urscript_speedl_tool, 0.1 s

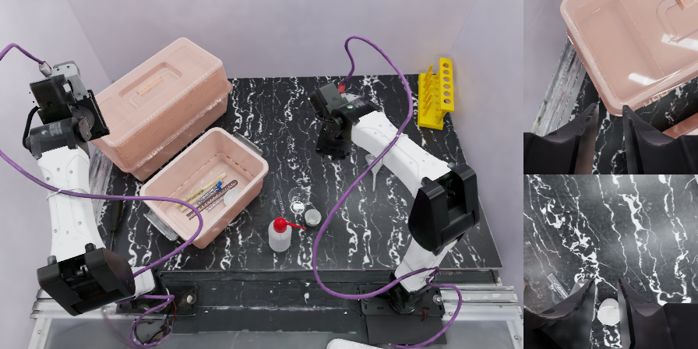R 155 784 520, 9 89 45, 96 5 -28, 22. L -411 644 516, -26 59 76, 94 -1 34, 26. Camera 941, -3 86 50, 100 3 0

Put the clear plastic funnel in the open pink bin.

speedl(in_tool([0.013, 0.084, 0.033, -0.01, 0.08, -0.09]), a=5) # right
rq_move(174) # right
speedl(in_tool([0.000, 0.000, 0.000, 0.00, 0.00, 0.00]), a=5) # left
rq_move(183) # left
